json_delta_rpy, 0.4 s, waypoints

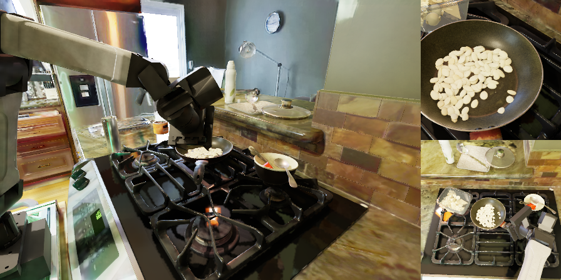R 439 -98 161, 63 56 -55, 69 -73 5, 58. Camera 173 -548 381, 53 77 -36, 82 -57 -1

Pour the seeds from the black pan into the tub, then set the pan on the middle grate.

{"arm": {"position": {"x": 1.0, "y": -2.9, "z": -20.0}, "rotation": {"roll": 2.5, "pitch": 0.9, "yaw": 7.4}, "grip": 0.73}}
